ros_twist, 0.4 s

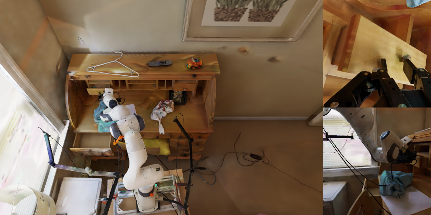R 821 301 389, 78 36 -51, -52 83 -21, 28. Camera -377 -51 1838, 56 -8 -83, -14 -99 1

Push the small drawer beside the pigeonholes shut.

twist: {linear: {x: 0.050, y: -0.007, z: -0.001}, angular: {x: 0.00, y: 0.00, z: -0.01}}
gripper: {position: 0.028}
